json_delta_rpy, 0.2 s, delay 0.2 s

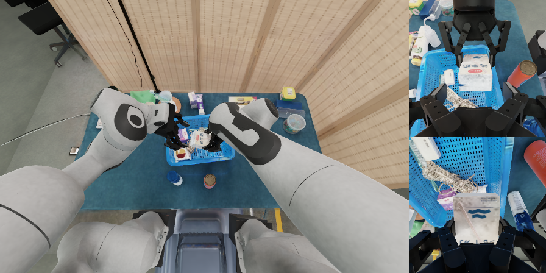R 387 5 215, -4 58 -82, -100 -6 1, 59. L 382 85 274, 5 -64 -77, -100 -7 0, 85. Camera 134 -1 871, 38 2 -92, 6 -100 1

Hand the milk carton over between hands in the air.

{"right": {"position": {"x": -0.2, "y": 0.0, "z": 0.4}, "grip": 0.23}}
